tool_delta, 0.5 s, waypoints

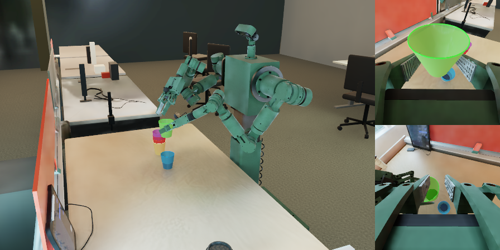R -140 554 1718, -41 70 -59, -74 13 67, 34. L -116 644 1691, -67 53 52, 62 0 79, 69. Camera 902, 0 34 94, 100 0 0

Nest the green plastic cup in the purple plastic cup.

R504495499500500500502 L503501500500500500493
